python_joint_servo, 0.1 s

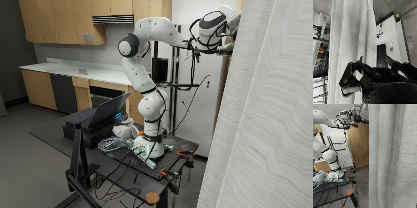R joints 11 -34 -3 -123 -53 125 65, 519 -73 655, 65 -56 -51, 65 76 -1, 88. Camera 557 -842 750, -50 78 -37, 84 54 0
arm.servo_j([0.185, -0.602, -0.057, -2.146, -0.927, 2.174, 1.136])
arm.gripper.move(0.088)

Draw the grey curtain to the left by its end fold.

arm.servo_j([0.182, -0.599, -0.051, -2.131, -0.939, 2.155, 1.166])
